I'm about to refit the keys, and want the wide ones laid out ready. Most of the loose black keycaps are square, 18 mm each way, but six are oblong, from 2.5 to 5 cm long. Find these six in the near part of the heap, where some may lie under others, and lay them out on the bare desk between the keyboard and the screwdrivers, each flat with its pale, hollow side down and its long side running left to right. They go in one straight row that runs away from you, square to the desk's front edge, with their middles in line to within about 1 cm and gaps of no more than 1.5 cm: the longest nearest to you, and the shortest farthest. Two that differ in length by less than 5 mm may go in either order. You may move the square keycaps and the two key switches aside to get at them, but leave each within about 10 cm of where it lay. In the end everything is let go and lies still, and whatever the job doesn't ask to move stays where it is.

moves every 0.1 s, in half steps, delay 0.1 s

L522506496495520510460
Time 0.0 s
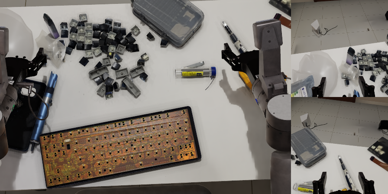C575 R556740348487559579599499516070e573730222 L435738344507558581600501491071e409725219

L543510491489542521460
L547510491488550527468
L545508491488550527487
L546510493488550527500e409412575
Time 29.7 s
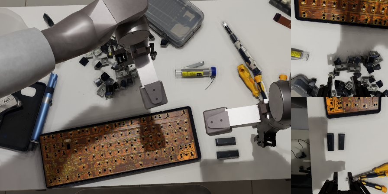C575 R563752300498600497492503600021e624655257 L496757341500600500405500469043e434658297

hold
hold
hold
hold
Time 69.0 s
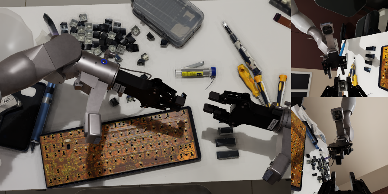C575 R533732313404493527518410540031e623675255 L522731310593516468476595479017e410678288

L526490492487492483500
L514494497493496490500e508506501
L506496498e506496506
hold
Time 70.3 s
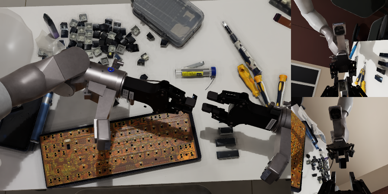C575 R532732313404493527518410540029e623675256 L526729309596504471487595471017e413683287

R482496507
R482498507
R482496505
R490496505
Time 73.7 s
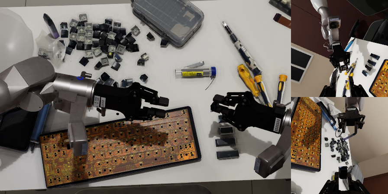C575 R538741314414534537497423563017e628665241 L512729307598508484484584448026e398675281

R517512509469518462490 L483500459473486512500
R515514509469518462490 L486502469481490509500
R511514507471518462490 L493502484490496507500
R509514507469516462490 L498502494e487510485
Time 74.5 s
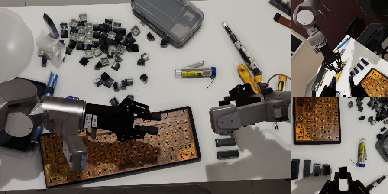C575 R547751316461589524487469594017e627663248 L508729300598515491483571432026e390669274

R511526511469516460490e455514605
R509528511467516462490e443516606
R505546510476512472490
R502558506482508479490
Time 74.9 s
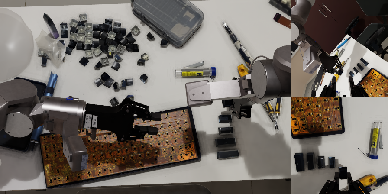C575 R550757318489599506494493600017e619665267 L508729300598515491483571432026e389669274

R504552496489504489490
R500538496 Le495508492
R500520496 Le495508492
R500508496
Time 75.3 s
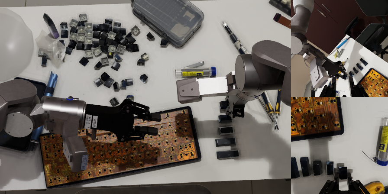C575 R551766318496600501497499600017e613668274 L508729300598515491482571432026e389670274

hold
hold
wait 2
R500508500
R500514500
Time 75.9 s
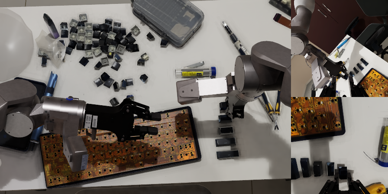C575 R551766318496600500497500600017e613668274 L508729300598515491483571432026e389670274

R500514500
R500512500
R500508500500500500514
hold
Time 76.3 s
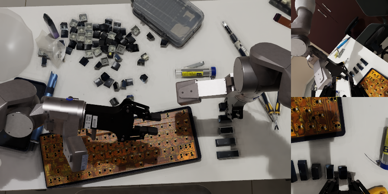C575 R551769318496600500497500600017e613669275 L508729300598515491483571432026e389671274

hold
R500502496498500500494
R500502496498500500492
R500502496500500500494
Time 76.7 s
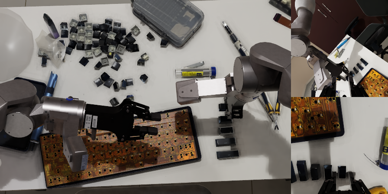C575 R551769318496600500497500600024e612669275 L508729300598515491483571432026e389671274

hold
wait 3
R500494504
R501486508
R501470508
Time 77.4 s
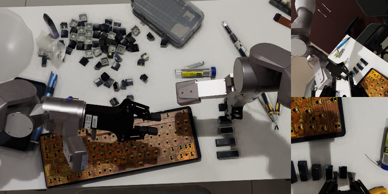C575 R551769318496600500497500600021e613669275 L508729300598515491483571432026e389671274

R500458506
R475446510502506500500
R451438516502510502500
R413450522502514504510
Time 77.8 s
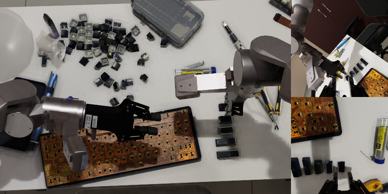C575 R548761319497600500500501600021e611667276 L508729300598515491483571432026e389671274

R394468526502520504510
R380480527502520504507
R377484525502522504500
R373486525502522504500
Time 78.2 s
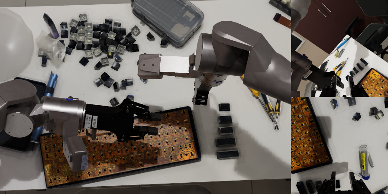C575 R527755324494600501515500599030e599669286 L508729300598515491483571432026e389671274

R380484531504522502500
R382482537504524500500e382446555
R378482537504524500500e377464543
R382486535506522502500
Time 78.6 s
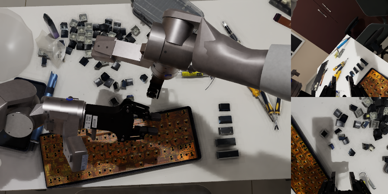C575 R504753328492600502532501595030e579663297 L508729300598515491483571432026e389671274

R390494528504520502500
R413510516500516502500e412504508
R433518513502512502500
R469524512502506500500
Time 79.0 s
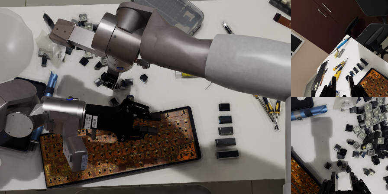C575 R484753332491599505544499590030e560663301 L508729300598515491483571432026e389671274

R488528503e474492500
R500518500e486484501
R504502504
R500496504
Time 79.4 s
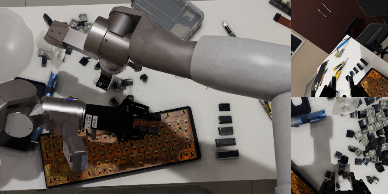C575 R481758333491599505546499589030e555662301 L508729300598515491483571432026e389671274

R498496502
R498496502
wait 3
R500518500
R500532498500502500500
R504538496
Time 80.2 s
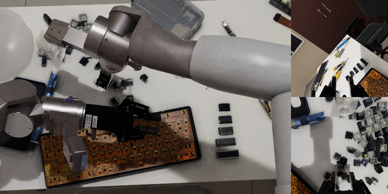C575 R481759334491599506546499589030e555662301 L508729300598515491483571432026e389671274

R502532498e484498499
R502526500e482492499
R504518504
R500516502
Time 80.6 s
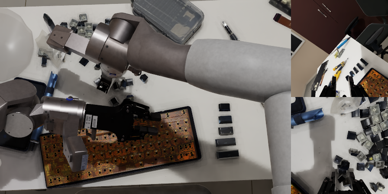C575 R481765333491599506547499588030e552664301 L508729300598515491483571432026e389671274

R500514500
R500516498
R500516500
R500514500e488498499
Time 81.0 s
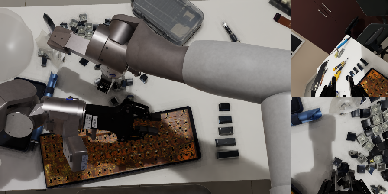C575 R481767334491599506547499588030e551664301 L508729300598515491483571432026e389671274

R502508500e492494499
R502502502
R502502500500502500484
R500502500500502500484
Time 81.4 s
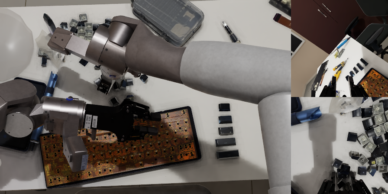C575 R481768333491599506547499588027e550664301 L508729300598515491483571432026e389671274

R502502500500500500489
R500502500500500500493
R500500500500500500493
R500500500500500500493
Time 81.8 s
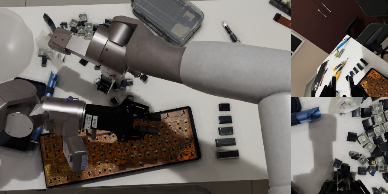C575 R481768334491599506547499588021e551663301 L508729300598515491483571432026e388670273

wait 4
R510468499500494500490 L458496495
R518436499500486500490 L415492490
R542440501500466500490 L395494493
R560462498500448500490 L397492495
R576482495502444498490 L406492497e461494435
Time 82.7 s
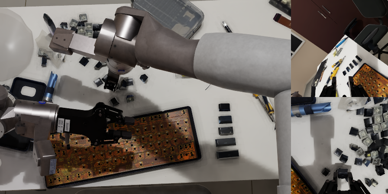C575 R486760332489599503530500595021e556655301 L493728297598515490482571432026e381668264

R576484495502444498490 L416494498e468498440
R576488493500442498490 L438494500
R576490497500442498490e553476490 L456498499
R576492495502444498490e559492490 L478498500
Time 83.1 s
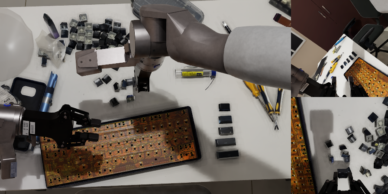C575 R500757331489599499487500599021e564645299 L478727296598515491483571432026e376667255

R570496491500446500490 L492500503
R569496489498444498490
R574496493500444498490e555502486
R572496493500444500490e565516485
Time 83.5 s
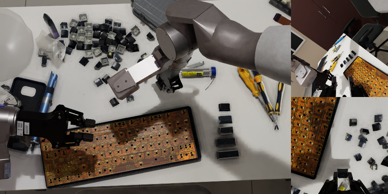C575 R514757330491600495447500585021e574642297 L476727296598515491483571432026e375666253

R565498487498446502490
R567500489498444500490
R572498491498444498490e555518482
R572500493500446498490e561530480
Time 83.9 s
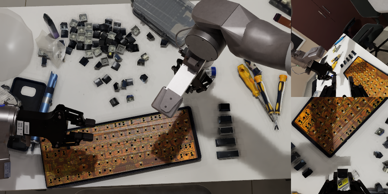C575 R528756328494599491416500555021e584644294 L476727296598515491483571432026e375666253

R563502489498446502490
R565506487498444500490
R568506493500444500490e546524477
R554524494500458500490e541540481
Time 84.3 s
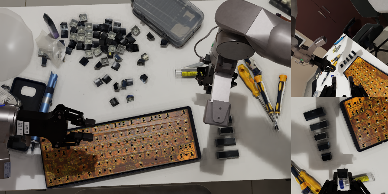C575 R542757326499599490401501515021e593648290 L476727296598515491483571432026e375666253

R535544491498472502490
R518544493498486502490
R506534498
R500518500
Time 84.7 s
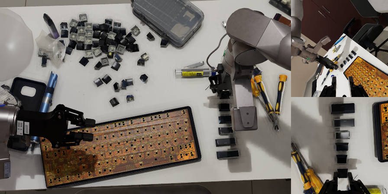C575 R548764325500599489400500497021e598654288 L476727296598515491483571432026e375666253

R500506500e502514500
Re504510498
hold
hold
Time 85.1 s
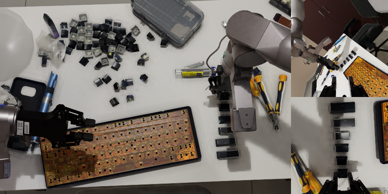C575 R548765325500599489400500498021e598656288 L476727296598515491483571432026e375666253

hold
R500506502
R500512500
R500514500
R498514500
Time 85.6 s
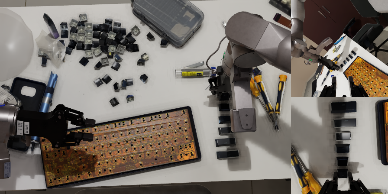C575 R548767325500599489400500497021e598657289 L476727296598515491483571432026e375666253

R498508502500500500514
R498502500500500500508
R498500502500500500505
hold
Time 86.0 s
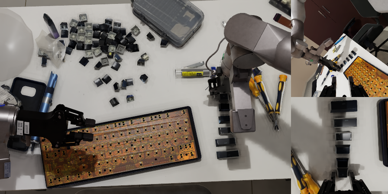C575 R548768325500599489400500497030e598657289 L476727296598515491483571432026e375666253

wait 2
R500494502
R498486506
R499470508
R500460506e511488491
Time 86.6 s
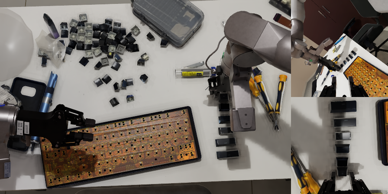C575 R548766326500599489400500497029e598656289 L476727296598515491483571432026e375666253

R518440505e528480478
R536424505
R557428512
R569440513
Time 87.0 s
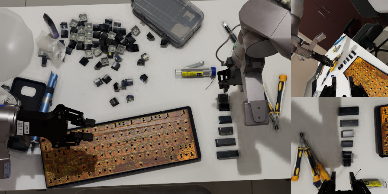C575 R553755326500599488400500497029e603652285 L476727296598515491483571432026e375666253

R561460510
R545470507
R522484504
R508494503
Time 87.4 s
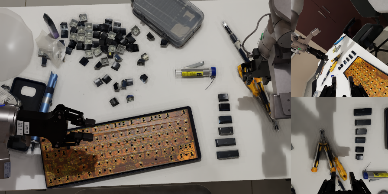C575 R564747328500599489400500497029e608649279 L476727296598515491483571432026e375666253

hold
hold
hold
hold
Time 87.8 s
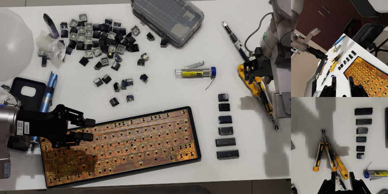C575 R564747328500599489400500497029e609649279 L476727296598515491483571432026e375666253

hold
hold
hold
hold
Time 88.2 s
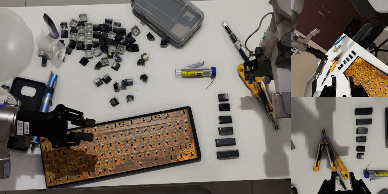C575 R564747328500599489400500497029e609649279 L476727296598515491483571432026e375666253

hold
hold
hold
hold
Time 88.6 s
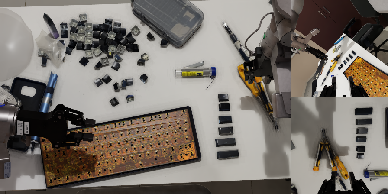C575 R564747328500599489400500497029e609649279 L476727296598515491483571432026e375666253

done
